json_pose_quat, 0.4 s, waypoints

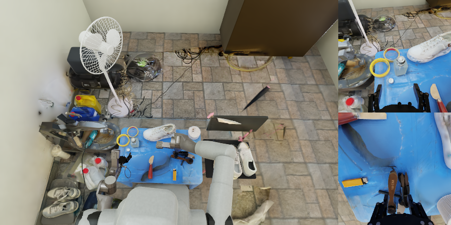R 397 -116 98, -1 -4 -100, 98 -18 0, 42. L 366 240 194, 81 -11 -58, -12 -99 1, 70. Camera 70 -48 1410, 45 -1 -89, 1 -100 1
{"right": {"position": [0.397, -0.116, 0.098], "rotation": [0.011, 0.769, 0.639, -0.016], "gripper": 0.042}, "left": {"position": [0.366, 0.240, 0.194], "rotation": [0.033, 0.887, -0.053, 0.457], "gripper": 0.070}}

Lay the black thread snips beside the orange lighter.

{"right": {"position": [0.420, -0.148, 0.106], "rotation": [0.024, 0.725, 0.688, -0.030]}}
